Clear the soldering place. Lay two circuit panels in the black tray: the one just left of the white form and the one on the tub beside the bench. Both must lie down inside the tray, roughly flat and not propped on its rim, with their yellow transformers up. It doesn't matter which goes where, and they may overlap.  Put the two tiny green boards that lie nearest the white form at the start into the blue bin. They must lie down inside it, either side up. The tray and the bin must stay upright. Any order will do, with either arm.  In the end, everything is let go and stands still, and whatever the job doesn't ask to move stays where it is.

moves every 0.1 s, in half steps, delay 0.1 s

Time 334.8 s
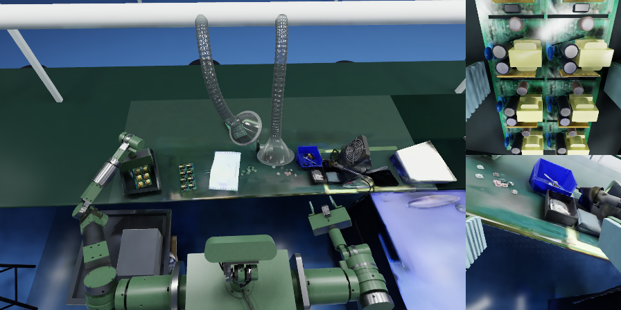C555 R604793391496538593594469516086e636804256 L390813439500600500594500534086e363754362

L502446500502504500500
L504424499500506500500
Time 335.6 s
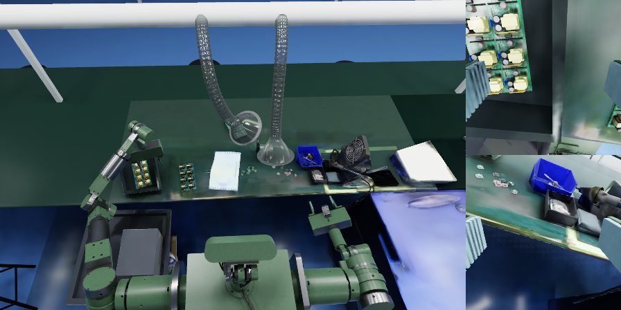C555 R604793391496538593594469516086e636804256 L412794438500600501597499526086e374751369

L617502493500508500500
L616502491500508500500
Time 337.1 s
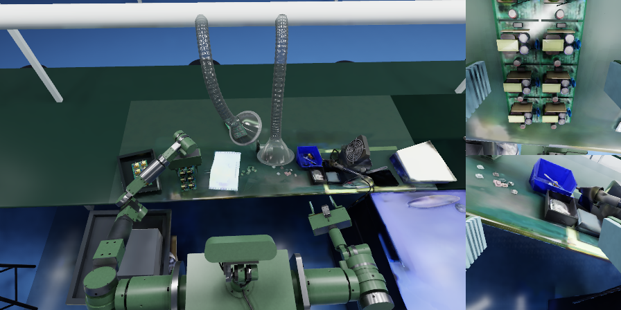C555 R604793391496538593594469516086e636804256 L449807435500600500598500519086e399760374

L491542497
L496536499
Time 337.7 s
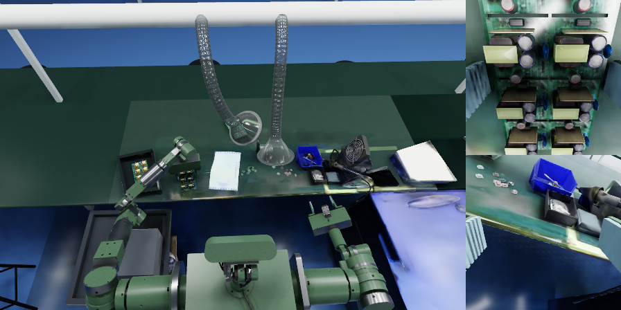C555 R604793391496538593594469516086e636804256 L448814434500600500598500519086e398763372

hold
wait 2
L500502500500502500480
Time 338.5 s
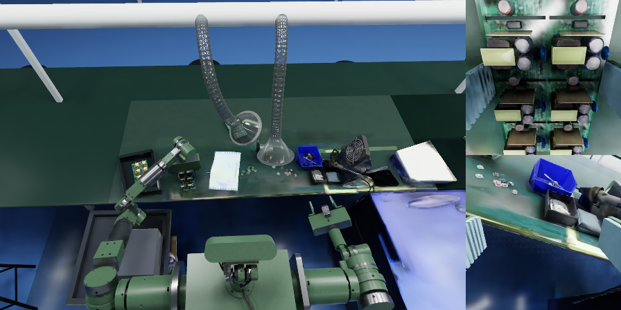C555 R604793391496538593594469516086e636804256 L447814435500600501598500519076e397763372

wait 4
L500490500
L500478500
L498450500500498500490
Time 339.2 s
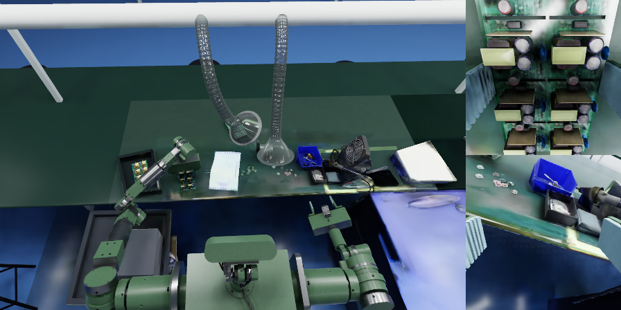C555 R604793391496538593594469516086e636804256 L447814434500600500598500519076e397762372

L496428501500496500490
L476416502502494500490
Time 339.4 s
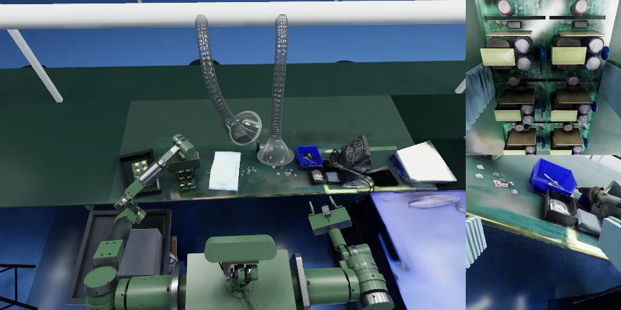C555 R604793391496538593594469516086e636804256 L447807434500600500598500520076e397760373

L458416503500492500490
L422446508500492500490
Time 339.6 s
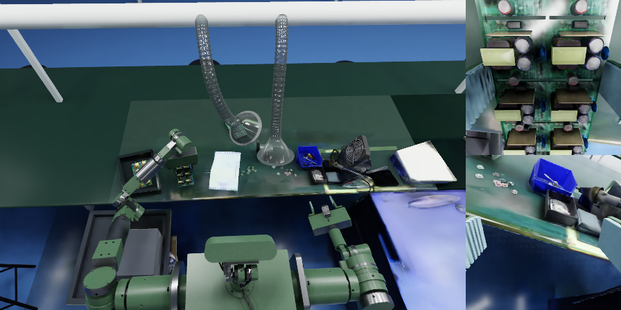C555 R604793391496538593594469516086e636804256 L443798435500600500597500523076e394756374

L396474510500494500490
L380490509500494502490
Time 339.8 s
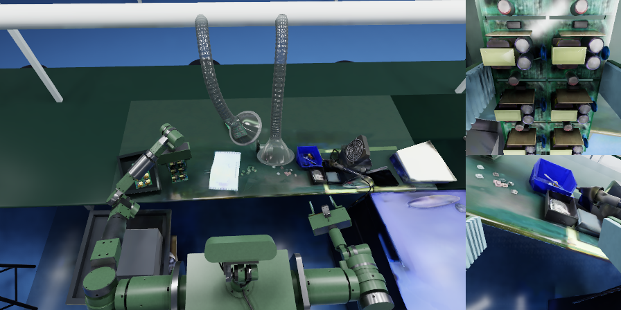C555 R604793391496538593594469516086e636804256 L432794436500600501597499525076e388754373

L379496507500492500490
L377500508500492500490
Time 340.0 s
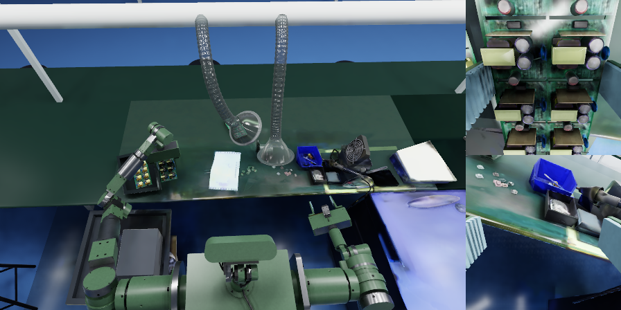C555 R604793391496538593594469516086e636804256 L419794437500600501596500528076e380753371

L375502508500492500490
L384508509500492500490e449500475
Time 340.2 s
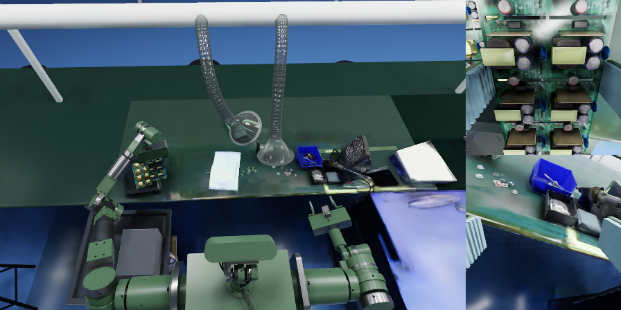C555 R604793391496538593594469516086e636804256 L406794438500600501595500530076e373753368

L392516507500494500490e459504475
L425542503
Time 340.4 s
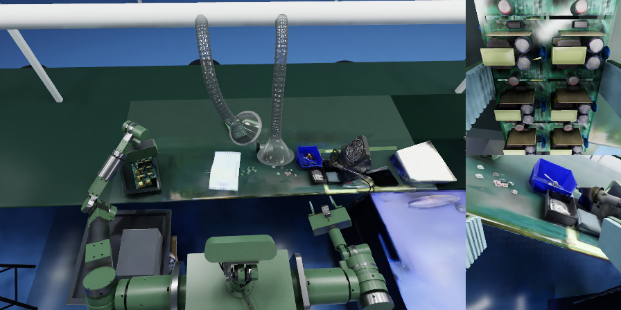C555 R604793391496538593594469516086e636804256 L395796438501600501595499532076e369753366

L456564502500496500490
L482560499
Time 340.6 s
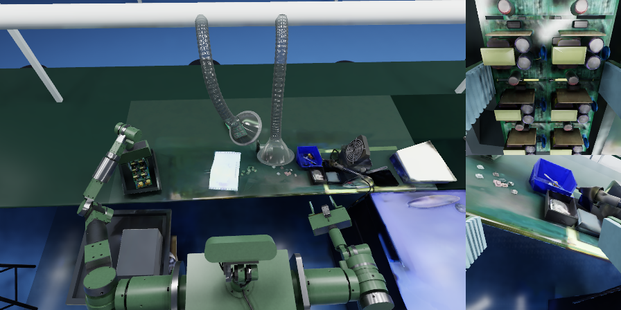C555 R604793391496538593594469516086e636804256 L390802439501600501594499533076e367755363

L493544497
L500528498
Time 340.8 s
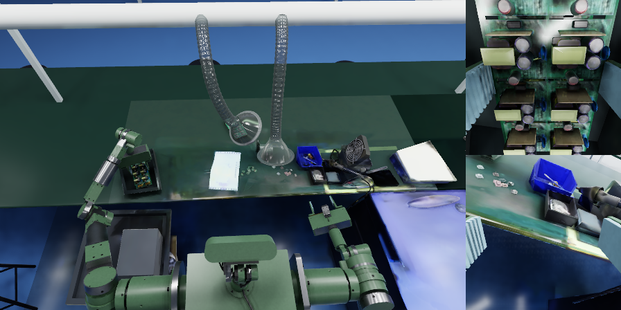C555 R604793391496538593594469516086e636804256 L390808438501600500594499534076e366758362

L500518500
L500510500
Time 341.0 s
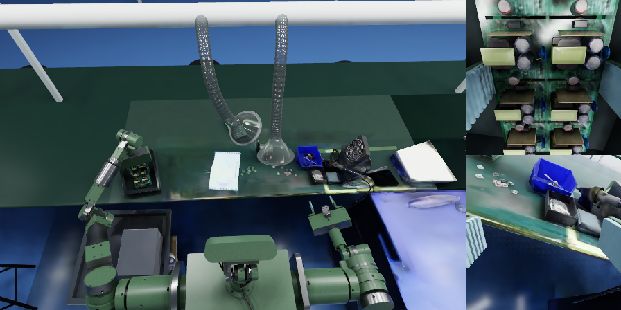C555 R604793391496538593594469516086e636804256 L390809438501600500594499534076e366758362

hold
hold
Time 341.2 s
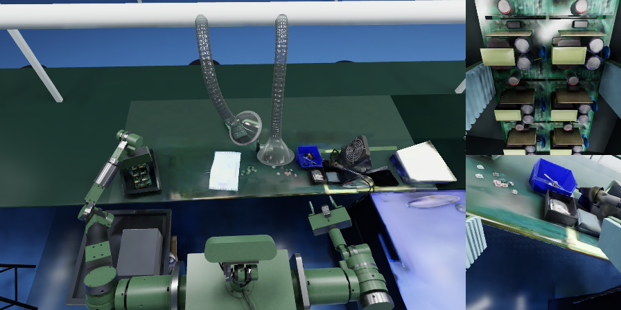C555 R604793391496538593594469516086e636804256 L389809439501600501594499534076e366758362

hold
L500500500500500502514
L500500500500500500510
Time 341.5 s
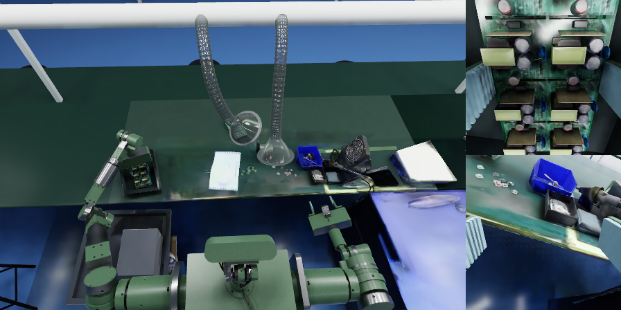C555 R604793391496538593594469516086e636804256 L389809439500600501594500534081e366758362

L500500500500500500505
hold
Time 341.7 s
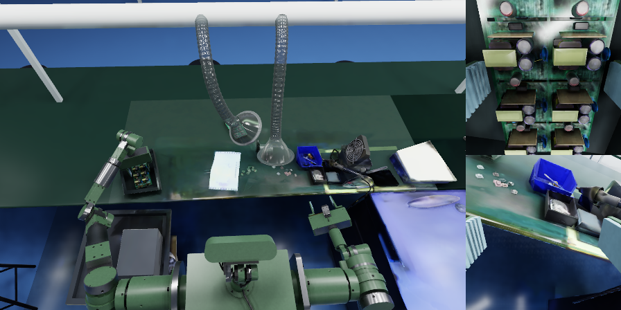C555 R604793391496538593594469516086e636804256 L389809439500600501594500534086e366758362

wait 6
L500488500
L500476500
L500452498
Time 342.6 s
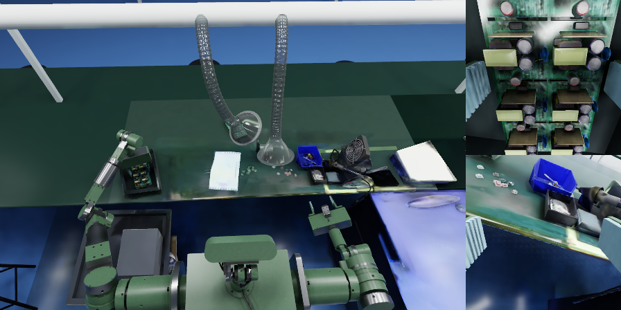C555 R604793391496538593594469516086e636804256 L389808439500600501594500534086e366758362

L499430496
L497422472
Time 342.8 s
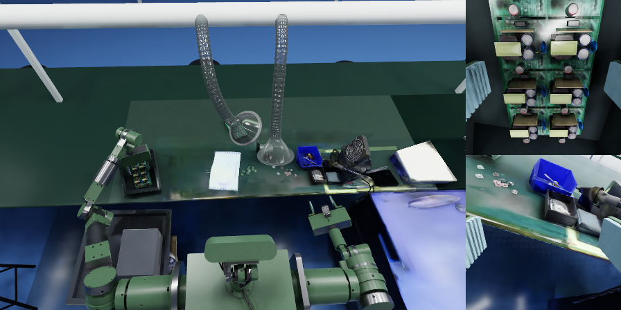C555 R604793391496538593594469516086e636804256 L389801438500600501594500534086e365755363

L494422446
L492446432
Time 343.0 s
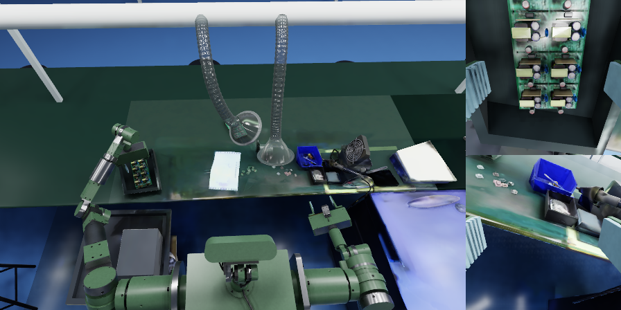C555 R604793391496538593594469516086e636804256 L389792433500600501594500534086e363754361

L492468430
L493484448
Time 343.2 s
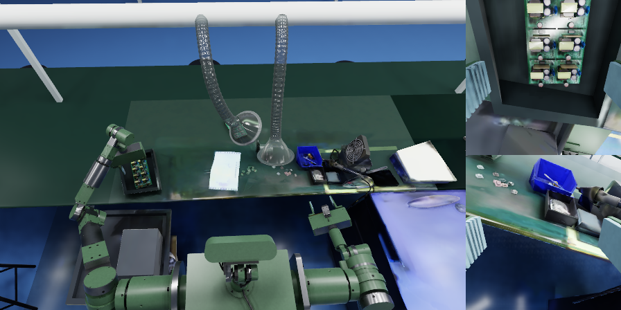C555 R604793391496538593594469516086e636804256 L388788426500600501594500534086e359754359

L494490467e466484480
L497496484e474482488
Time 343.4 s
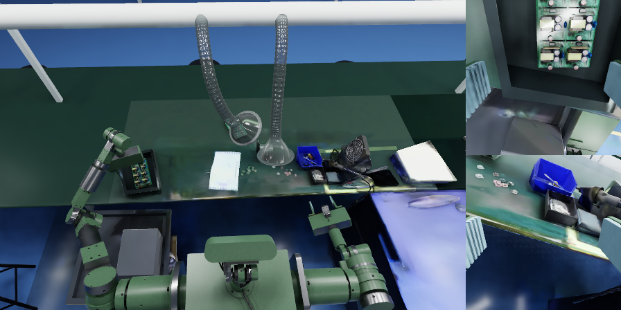C555 R604793391496538593594469516086e636804256 L388787421500600500594500534086e356754356

L495498497
L500500500
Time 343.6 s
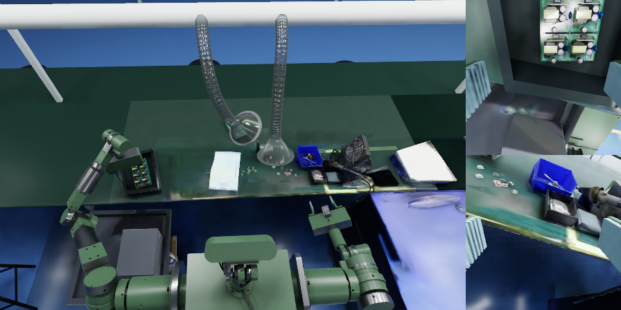C555 R604793391496538593594469516086e636804256 L387787421500600500594500534086e354753356

hold
hold
R487502504496504503460
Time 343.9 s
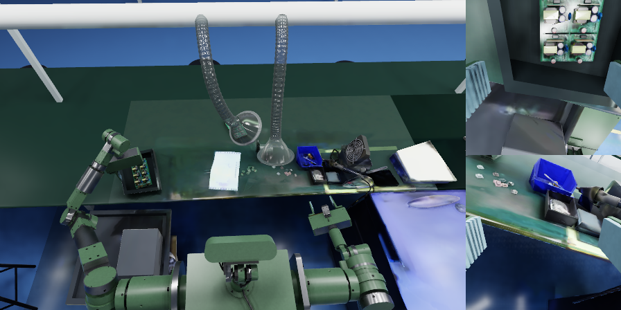C555 R604793391496538593594469516086e635805257 L387787421500600500594500534086e354753356

R475502510492506503460
R447502522487512508460
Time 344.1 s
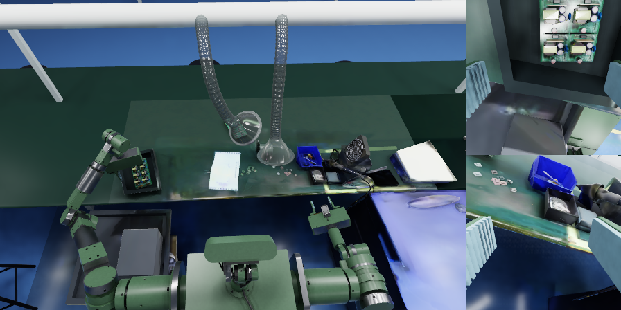C555 R602793392498541591594471515051e630808261 L387787421500600500594500534086e354753356

R428504531484518511472
R403502540478524514484
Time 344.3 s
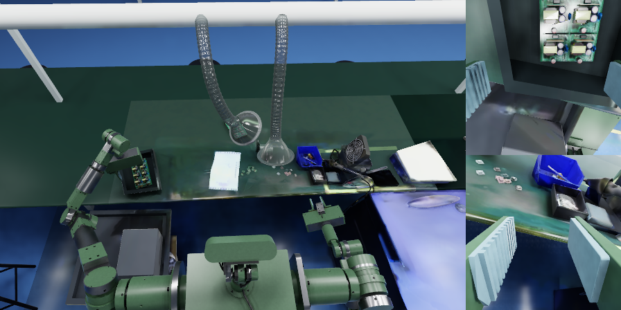C555 R595794395503546589596475510030e615814272 L387787421500600500594500534086e354753356

R394504541475526517495e278520633
R386502543475526519500
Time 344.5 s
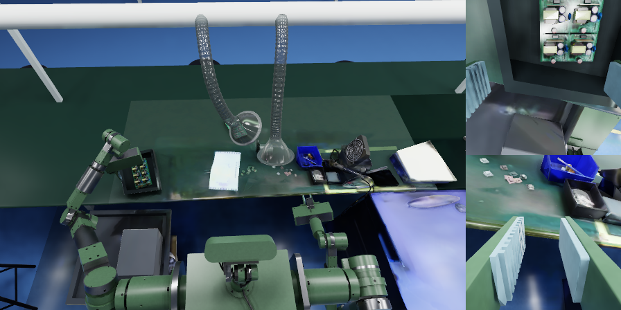C555 R584795399509555583598480503026e593817285 L387787421500600500594500534086e354753356

R388506542475526517500
R386502545475526517500
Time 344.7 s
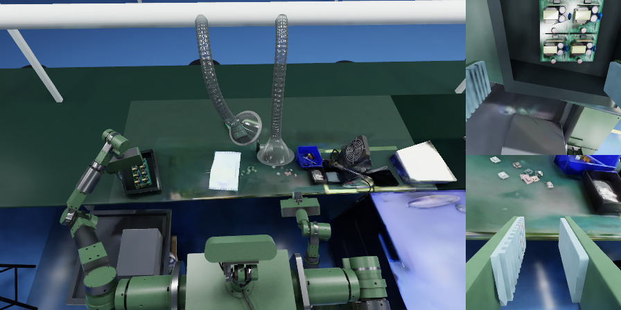C555 R573797403514564576599486494026e574814296 L387787421500600500594500534086e354753356

R388504544474526515500
R390506546476524514500e431450604
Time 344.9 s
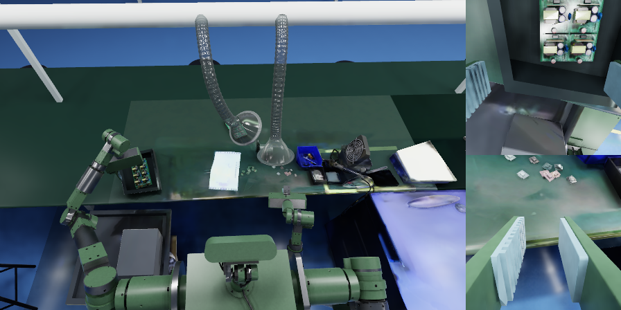C555 R561798408517572567598490485025e561808306 L387787421500600500594500534086e354753356

R395508549478522514500e458452607
R405510560481518509500
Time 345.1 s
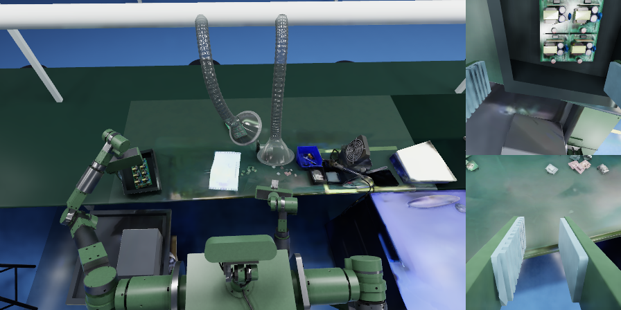C555 R550800413518579559597494478025e554803316 L387787421500600500594500534086e354753356

R405514562483516509500
R411520569485514509500e481448587
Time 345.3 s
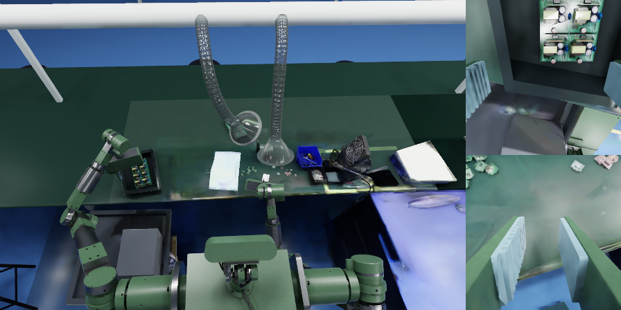C555 R540802419519583552596495472025e550797325 L387787421500600500594500534086e354753356

R414524574487512508500e499450596
R434524575492508503500
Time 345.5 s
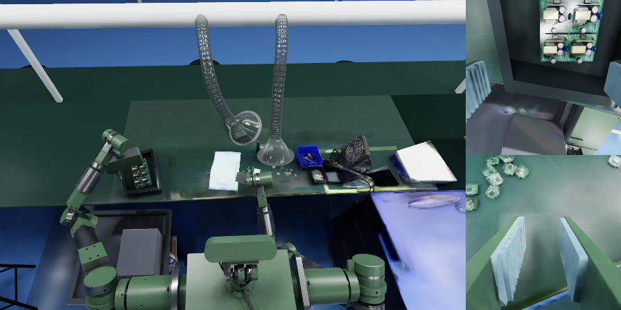C555 R531805427520586547594497467025e548792333 L387787421500600500594500534086e354753356

R442522571496504501500
R455518553e513466559
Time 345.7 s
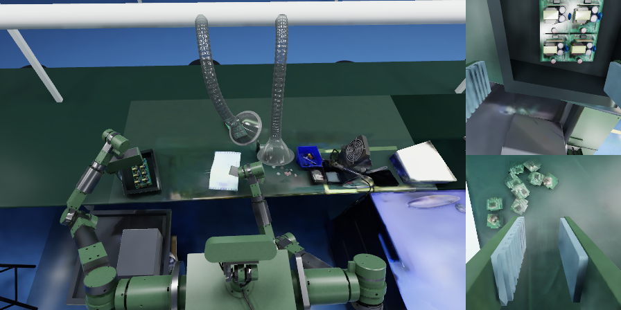C555 R525808434520587545594496465025e548787340 L387787421500600500594500534086e354753356

R469512540e526478552
R489508528
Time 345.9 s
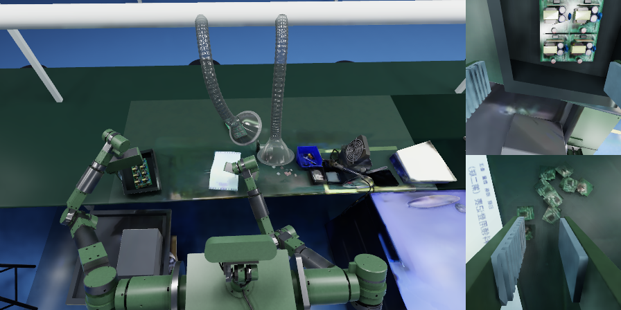C555 R521809439519587545594497465025e548784345 L387787421500600500594500534086e354753356

R491506518
R494502509e513496518
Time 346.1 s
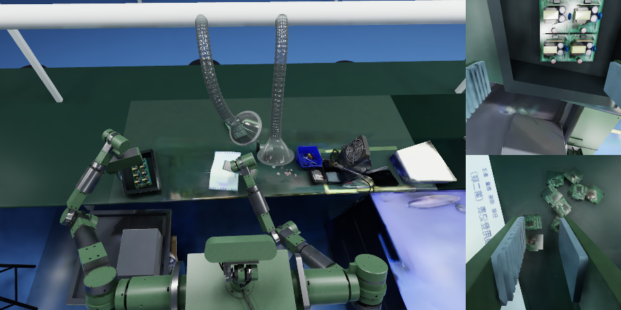C555 R520810441520587545594497465025e550783347 L387787421500600500594500534086e354753356

Re515500514
R503500504
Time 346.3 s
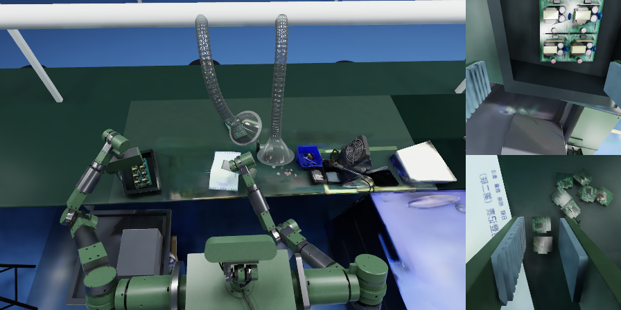C555 R519810441519587545594497466025e550783348 L387787421500600500594500534086e354753356

R502500500
R500500500
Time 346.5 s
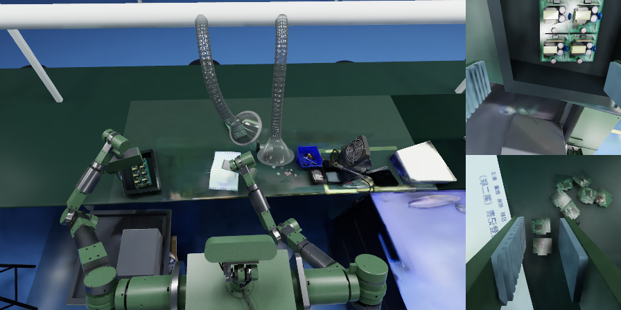C555 R519810441519587545594497466025e551783349 L387787421500600500594500534086e354753356

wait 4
R502502500500502500500
R502506498500506500500
R504510497500508500500
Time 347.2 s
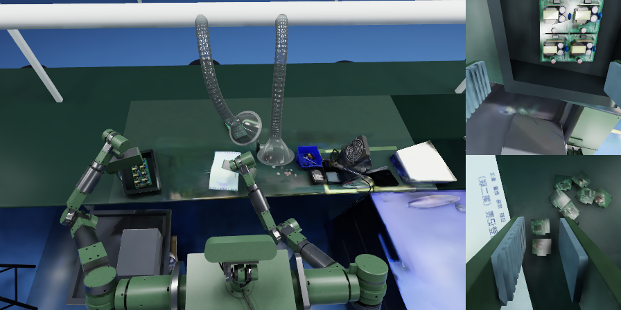C555 R520811441520587544593497464025e551783349 L387787421500600500594500534086e354753356

R504510497500506500500e524502518
R504514499e530504521
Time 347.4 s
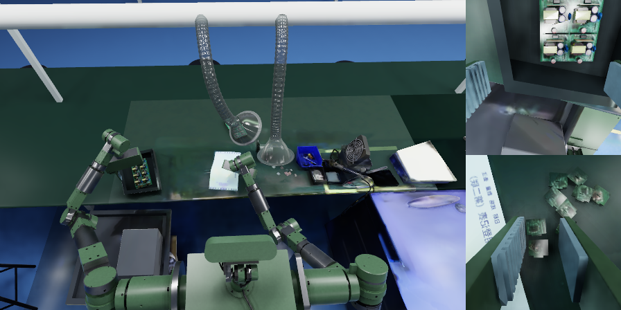C555 R519812440520587544592498462025e552783350 L387787421500600500594500534086e354753356

R509516503
R504514501
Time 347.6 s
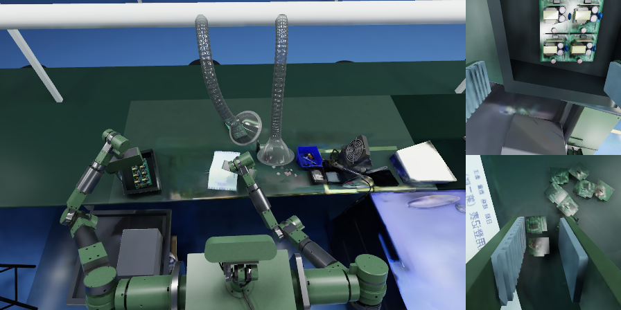C555 R521813441521587544592497461025e554783351 L387787421500600500594500534086e354753356

R500512500
R500506500e514500510
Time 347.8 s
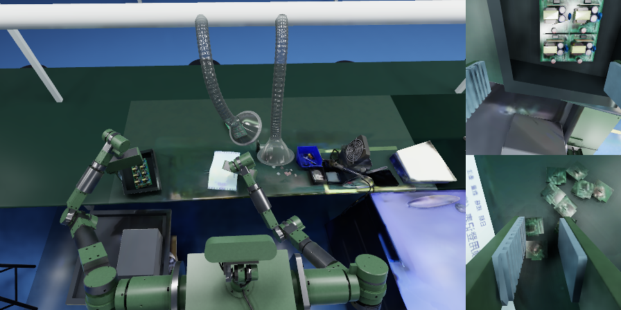C555 R521813441521587544592497461024e555784351 L387787421500600500594500534086e354753356

Re512498512
hold
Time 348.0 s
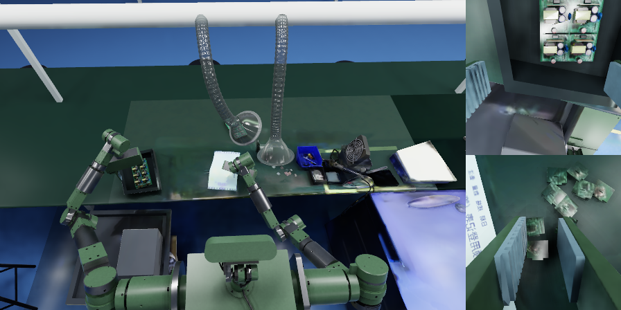C555 R521813441521587545592497461023e556784352 L387787421500600500594500534086e354753356

hold
hold
